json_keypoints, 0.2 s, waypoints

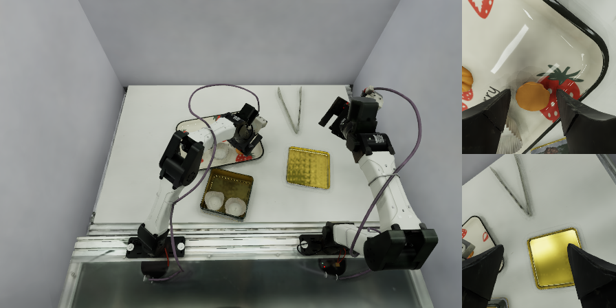R 345 -316 260, 81 -18 -55, -40 -87 -30, 83. L 392 -8 25, 27 -25 -93, -69 -72 -1, 57. Camera -169 45 952, 50 -1 -86, -1 -100 0
{"right": {"points": [247.3, -294.3, 326.9, 365.3, -271.4, 275.7, 324.1, -361.1, 245.0]}, "left": {"points": [359.3, 21.8, 136.0, 365.4, -36.3, 24.3, 418.8, 19.4, 24.9]}}

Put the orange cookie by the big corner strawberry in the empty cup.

{"right": {"points": [247.3, -294.3, 327.0, 360.7, -281.7, 272.4, 328.9, -350.9, 248.7]}, "left": {"points": [360.1, 22.2, 138.7, 376.6, -26.2, 27.5, 409.5, 8.2, 27.6]}}
